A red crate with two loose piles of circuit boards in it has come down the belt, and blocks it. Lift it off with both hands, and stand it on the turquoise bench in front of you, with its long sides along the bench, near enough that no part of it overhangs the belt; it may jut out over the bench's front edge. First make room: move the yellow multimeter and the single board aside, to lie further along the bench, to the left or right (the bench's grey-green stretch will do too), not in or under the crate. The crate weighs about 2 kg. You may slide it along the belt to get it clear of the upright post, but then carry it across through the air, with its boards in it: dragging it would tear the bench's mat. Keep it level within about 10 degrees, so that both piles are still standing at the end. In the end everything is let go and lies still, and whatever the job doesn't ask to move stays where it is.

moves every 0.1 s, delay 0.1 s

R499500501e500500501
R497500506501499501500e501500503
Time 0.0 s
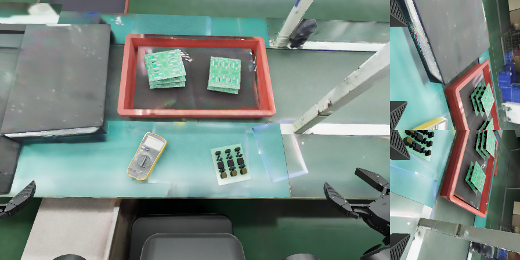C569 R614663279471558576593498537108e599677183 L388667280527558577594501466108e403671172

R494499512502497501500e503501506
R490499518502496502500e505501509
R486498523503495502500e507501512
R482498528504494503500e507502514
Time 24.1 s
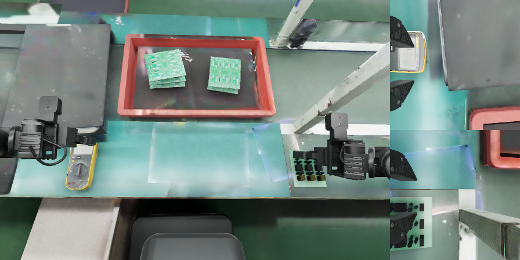C569 R610692301502596528600498501052e637613213 L414694309500598520600500502053e371622228

R488490509503500500500 L503491512
R488489509503500500500 L503491512
R488489507503499500500 L503491512502500500500
R487490509503499501500 L503491512
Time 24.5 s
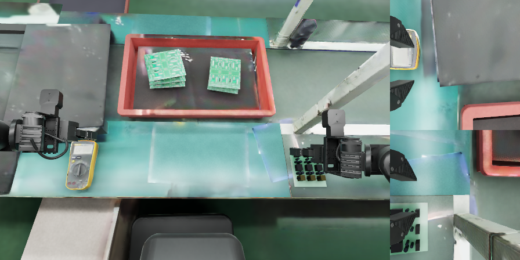C569 R605689303502595531600498501052e637614214 L415691313500598521600500502053e372620231

R490492507 L502493510
R490491507502500500500 L502493510502500500500
R489490508 L502492511
R487490508503499500500 L504491512502499500500
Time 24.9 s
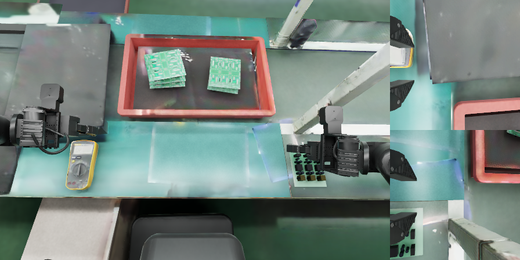C569 R601686305502594533600498501052e637614216 L416689317499597523600500502053e373619234

R488490508503499500500 L504491512
R489491509 L503492512502500499500
R488491511503500500500 L503492513
R489492511503500500500 L503492513502500500500
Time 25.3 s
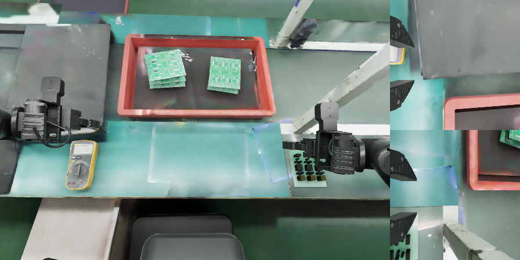C569 R597683308502593536600498501052e637615218 L418686322500597525600499502053e374618237

R490492510503499499500 L505492513502500500500
R488491511 L505492514503500500500
R489491511502500500500 L504492513
R490493513503500500500 L503494512
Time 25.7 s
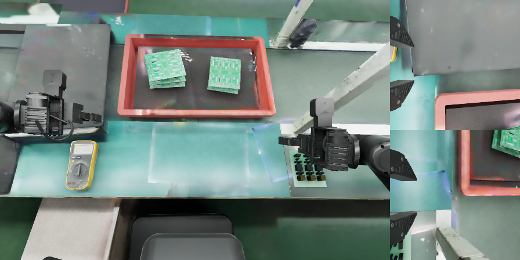C569 R593680311503592538600497501052e636617222 L420683326500596528600500502053e375616240

R492495514 L503495512502499500500
R493496514502499499500 L504496512
R492496515 L504497512503500500500
R492496515502500499500 L504497512
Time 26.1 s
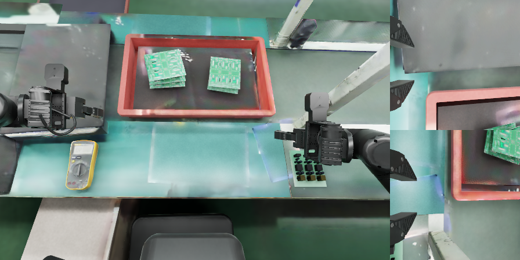C569 R590679316503591541600496502052e635618227 L421682331499595530600500502053e377615243

R493496514 L503497510
R494497514502500499500 L503498511502500500500
R495497515 L502499510
R495498516502499499500 L502500507
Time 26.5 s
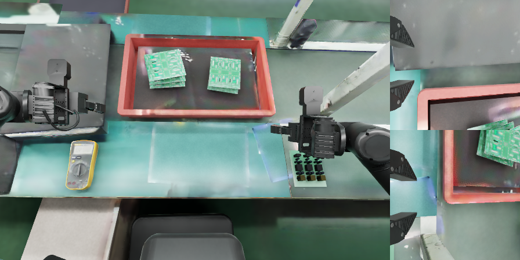C569 R587679321504590542600494501052e634621232 L423681335499595532600500502053e378615246

R496499516 L501499505
R496500515502500499500 L500499503501500500500
R497500515 L500500503
R496501514 L502501507502500500500
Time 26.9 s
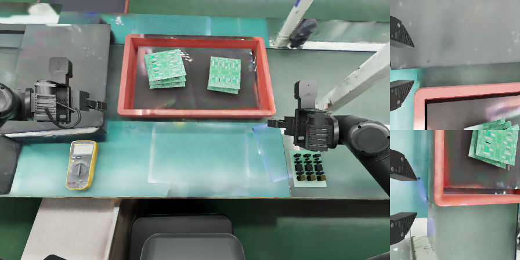C569 R586679327506589545600493502052e632622237 L423681337499594533600500502053e379614247

R496501515501500499500 L503501510503499500500
R497501515 L504501511
R496501515501499498500 L504501511502500500500
R497500516 L504501512
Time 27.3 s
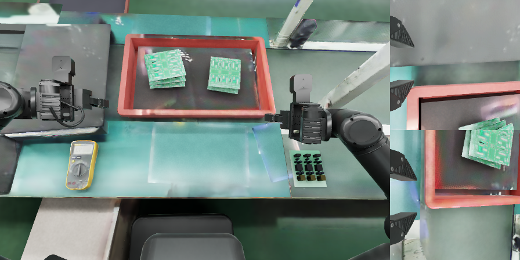C569 R584679333507589546600492501052e630624242 L425682340499594535600500503053e380615248

R496501515 L503501512502500499500
R497500516501500499500 L503501512503500499500
R497501514 L502501511
R497501513 L504501510502500500500
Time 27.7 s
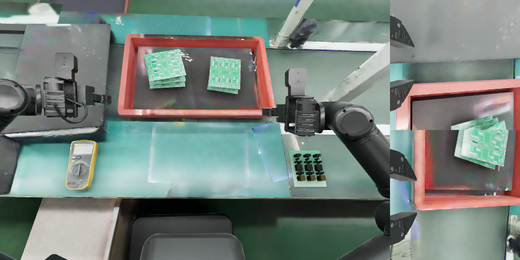C569 R583680338508588547599490502052e627626247 L426683345500592538600499503053e381615251

R497501514500500499500 L503501511
R497501515 L503501510502500500500
R497501516500499499500 L503501511
R498501516501500499500 L503501511502500500500
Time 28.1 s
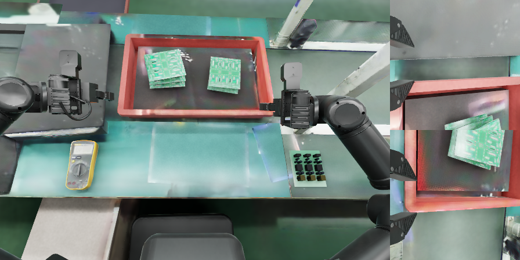C569 R582681344509588547599489502052e624627252 L428683349500592540600499502053e383615253

R497500514 L503501511
R497501514500500499500 L501501506
R497501515 L500500502
R497501515 L500500505502499500500
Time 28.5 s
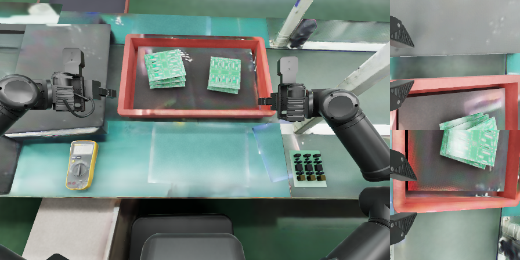C569 R581682350510588547599487502052e621628256 L429684352500591541600499502053e384615255

R499501515500500499500 L502501509
R500501515 L504502510
R499502515 L503501511501500500500
R499501515500499499500 L502501511
